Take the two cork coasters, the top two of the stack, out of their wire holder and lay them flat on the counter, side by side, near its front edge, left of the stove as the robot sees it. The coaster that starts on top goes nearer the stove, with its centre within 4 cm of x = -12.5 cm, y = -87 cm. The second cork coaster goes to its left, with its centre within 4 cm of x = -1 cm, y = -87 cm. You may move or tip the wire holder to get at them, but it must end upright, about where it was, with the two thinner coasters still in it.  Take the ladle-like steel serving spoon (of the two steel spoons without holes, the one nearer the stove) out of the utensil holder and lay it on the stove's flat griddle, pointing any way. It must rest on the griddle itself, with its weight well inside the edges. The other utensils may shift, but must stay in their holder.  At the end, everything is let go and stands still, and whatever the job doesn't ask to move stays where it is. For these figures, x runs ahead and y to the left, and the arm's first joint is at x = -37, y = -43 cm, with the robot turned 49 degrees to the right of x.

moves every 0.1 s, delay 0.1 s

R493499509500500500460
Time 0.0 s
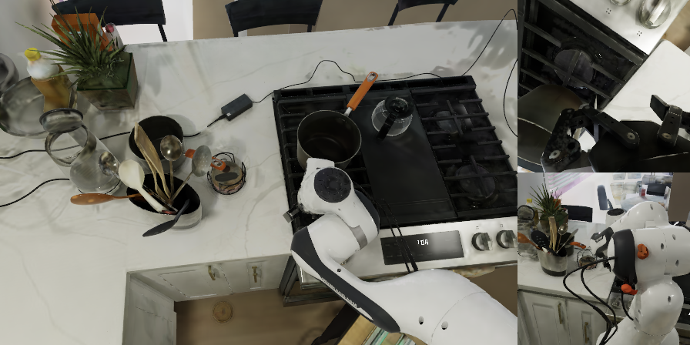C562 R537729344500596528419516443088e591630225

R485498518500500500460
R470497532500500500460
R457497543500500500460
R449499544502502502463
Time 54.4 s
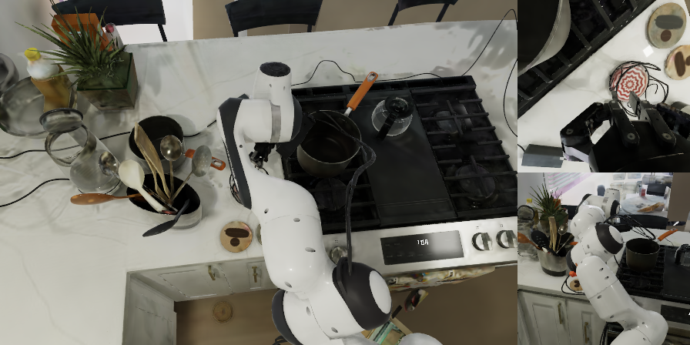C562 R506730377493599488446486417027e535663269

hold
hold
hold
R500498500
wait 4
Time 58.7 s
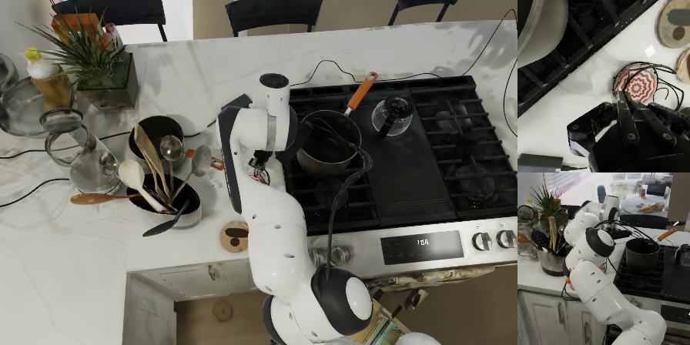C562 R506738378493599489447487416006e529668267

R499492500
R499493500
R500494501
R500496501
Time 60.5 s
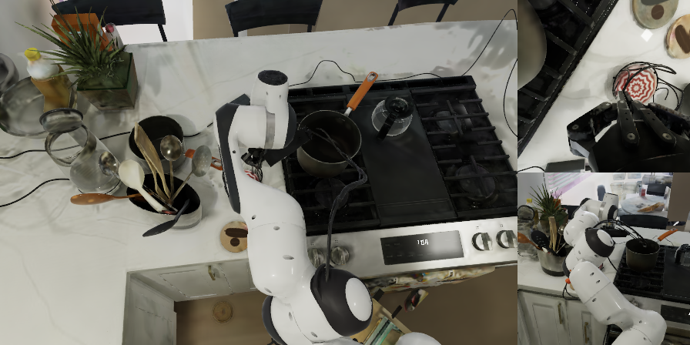C562 R503735377490599489423485438006e529669267

R490503500503527500494
R490505500502527499494
R491506500503526499494
R491505501503524499494
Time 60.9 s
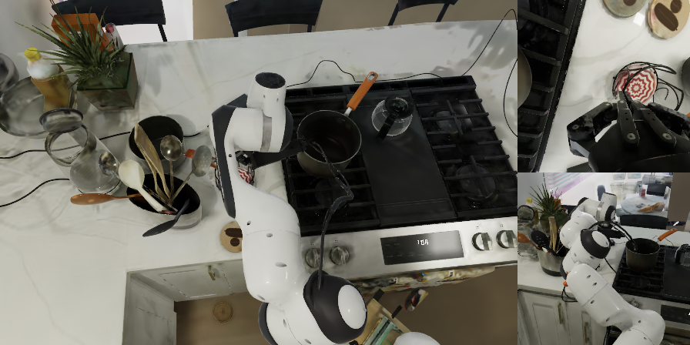C562 R499734376488599491410485460006e527669265

R489505506504517499494
R488504510504511499494
R492507511504506500494
R495508511504504500494
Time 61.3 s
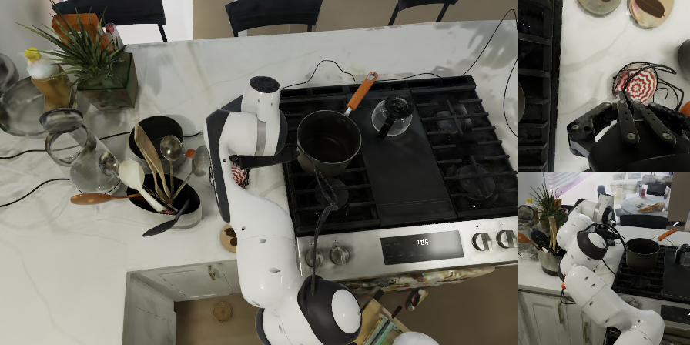C562 R495735376487599492404485475006e525671263

R498510511504502500494
R499511511504502499494
R500509510504502500494
R500507510504501500494
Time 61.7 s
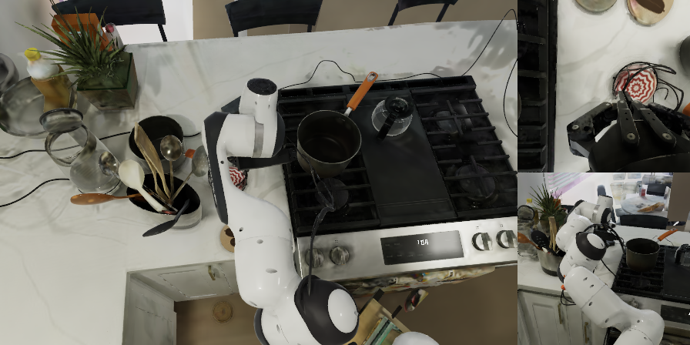C562 R494737376487599492404486476006e524672264

R500504509504501500494
R500504509504501500494
R500504509504501500520
R500504509504501500520
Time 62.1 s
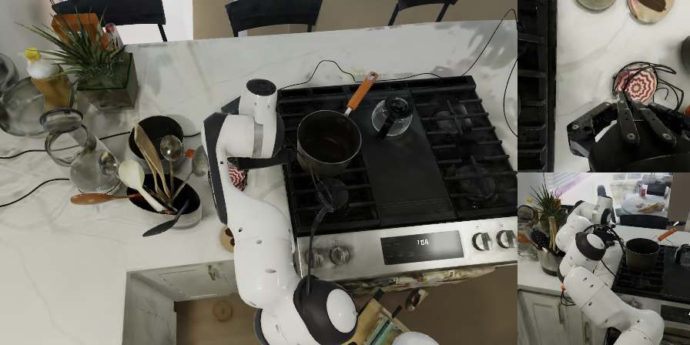C562 R494738377488599493404486476006e524672264

R501504507503501500519
R502504504502501500510
R503505501
R503504500
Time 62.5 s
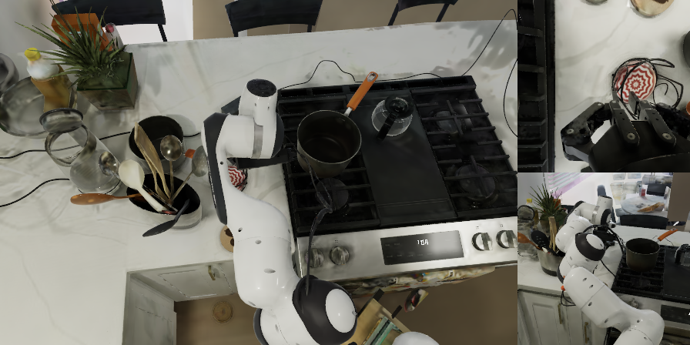C562 R493738379487599496404486477026e524673264

R502502498
R501501498
R500499497
R500499498
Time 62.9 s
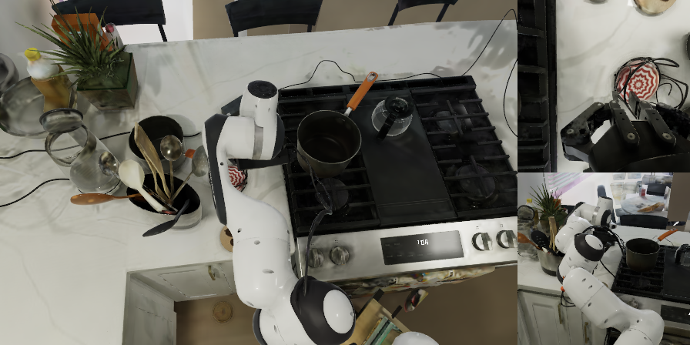C562 R494739379487599496403487477026e523673263

hold
R501492500
R502485501
R503478501
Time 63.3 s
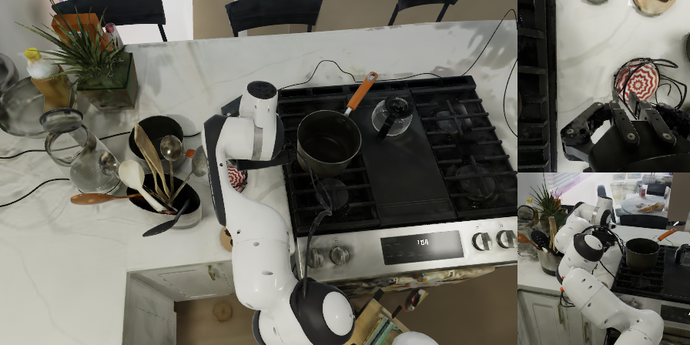C562 R495738379488599497403487478026e523673263

R502474500
R499456497
R497440494497498501500
R494431493499493506500
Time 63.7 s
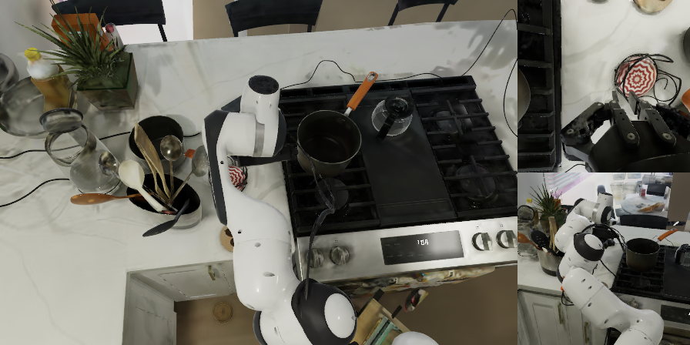C562 R494730380487599500404487476026e525671263

R493429493501489511500
R491433492503486515514
R488437490503483517514
R481440488504482519511
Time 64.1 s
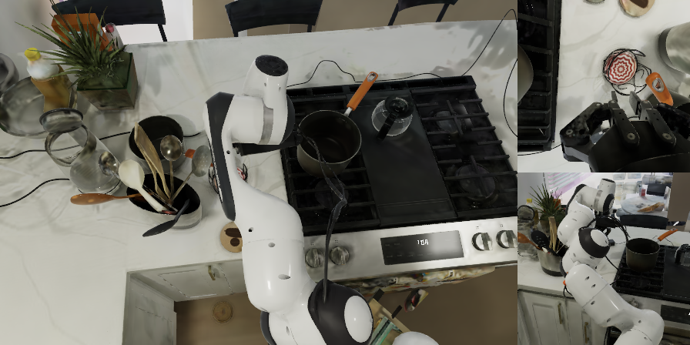C562 R492713381478598503407480468033e529665262

R476443487504481520500
R471446486505481520500
R468449487506481520500
R461453487506481520500
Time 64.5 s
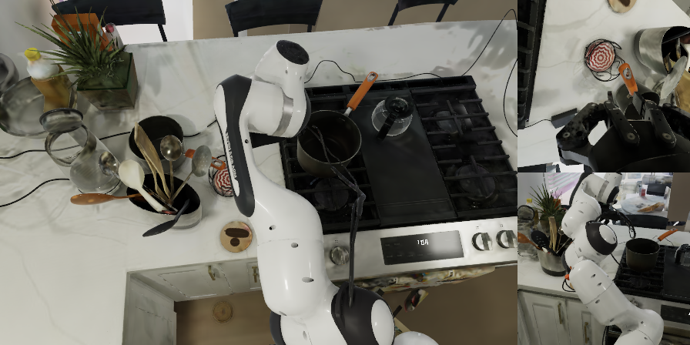C562 R485697379461592505419468452040e534658260

R456456487507481520500
R455466489507482519500
R458474491506484517500e506497504
R464481492505486514500e503500505
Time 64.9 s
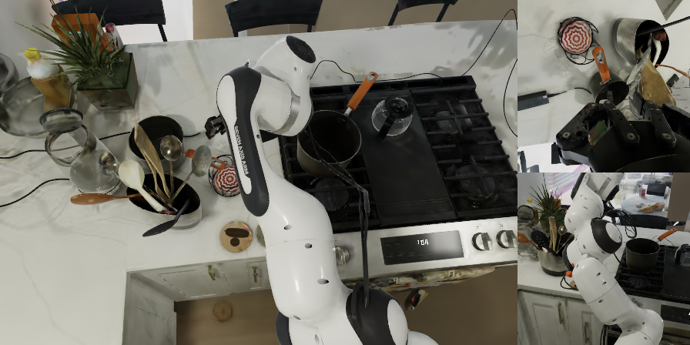C562 R473687376444583503435458437040e536655259

R474486495504490510500
R480493498503493506500
R483498500502495503500
R484501500502496502500
